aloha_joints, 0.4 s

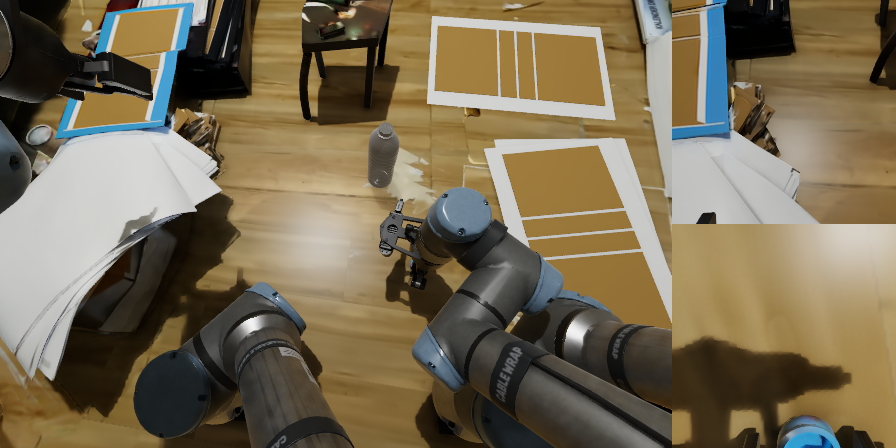R joints -40 -73 -155 -42 90 -23, 257 -151 21, 0 0 -100, 96 -29 0, 50. L joints -45 -52 -111 -86 71 40, 368 304 419, 47 1 -88, 1 -100 0, 88. Camera 80 -5 757, 34 5 -94, 5 -100 -3
[-0.786, -0.911, -1.937, -1.501, 1.238, 0.706, 1.00, -0.698, -1.278, -2.697, -0.740, 1.569, -0.410, 0.57]

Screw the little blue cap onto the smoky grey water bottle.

[-0.786, -0.911, -1.937, -1.501, 1.238, 0.706, 1.00, -0.699, -1.296, -2.705, -0.714, 1.569, -0.411, 0.57]
